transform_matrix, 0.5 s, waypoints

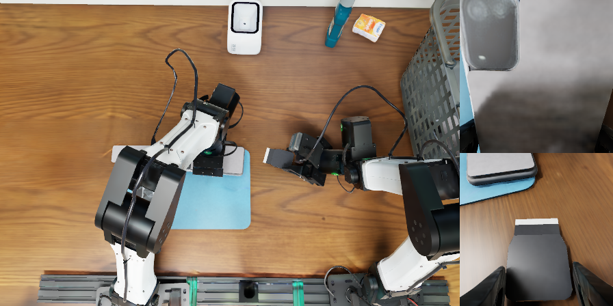R 307 -97 17, 27 75 -60, 94 -33 1, 46. L 322 93 16, -1 1 -100, 99 -14 -1, 76. Camera 41 60 919, 31 -1 -95, -5 -100 0
right matrix: 0.190 0.942 0.275 0.307 0.564 -0.334 0.755 -0.097 0.803 0.011 -0.596 0.017; gripper: 0.046
left matrix: 0.139 0.990 -0.009 0.322 0.990 -0.139 0.014 0.093 0.013 -0.011 -1.000 0.016; gripper: 0.076

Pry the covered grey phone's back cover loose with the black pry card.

right matrix: 0.181 0.952 0.246 0.304 0.532 -0.305 0.790 -0.093 0.827 -0.012 -0.561 0.011; gripper: 0.033
left matrix: 0.136 0.991 -0.015 0.320 0.991 -0.136 0.002 0.090 0.000 -0.016 -1.000 0.013; gripper: 0.062
